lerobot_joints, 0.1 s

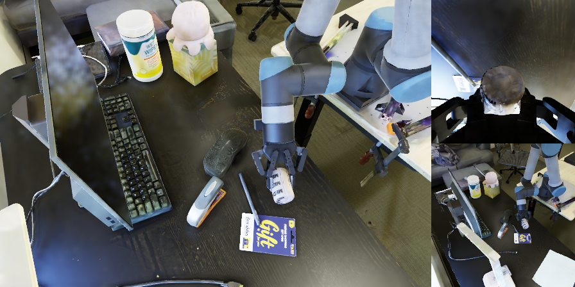R joints -206 -67 148 -173 -45 92, 431 133 60, 32 63 -71, -89 46 1, 39. Camera 737 329 718, -29 -48 -82, -84 54 -2
{"j1.pos": -206.0, "j2.pos": -66.6, "j3.pos": 148.1, "j4.pos": -172.6, "j5.pos": -45.1, "j6.pos": 91.9, "grip.pos": 46}

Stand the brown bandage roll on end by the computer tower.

{"j1.pos": -206.1, "j2.pos": -67.0, "j3.pos": 148.0, "j4.pos": -172.3, "j5.pos": -45.3, "j6.pos": 91.5, "grip.pos": 0}
